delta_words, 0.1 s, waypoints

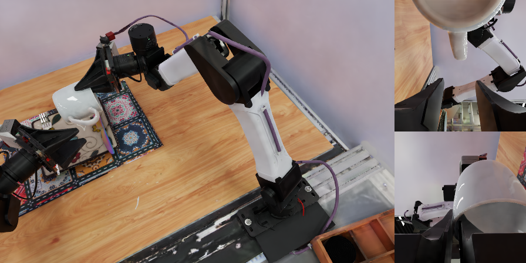R -295 508 481, -95 1 -30, 1 100 -1, 7. L -297 549 366, 59 0 81, -1 -100 1, 42. Camera 721, -3 83 56, 100 4 0

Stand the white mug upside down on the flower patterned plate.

R down 3 tipaway 0 close 7 L right 16 up 1 away 31 ccw 2 open 1
